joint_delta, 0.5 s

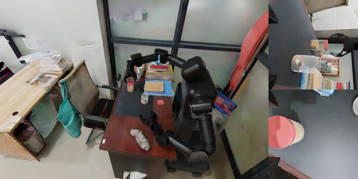R joints -98 -37 102 -62 -6 -7 84, 584 -261 115, 0 0 -100, 86 50 0, 93. L joints 17 45 -13 -123 29 6 -29, 377 77 54, 49 -85 -17, -87 -50 0, 94. Camera 330 908 1041, 14 -75 -65, -98 -18 0

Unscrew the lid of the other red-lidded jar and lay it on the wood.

R513502505503506501485501 L500500500500500500500499
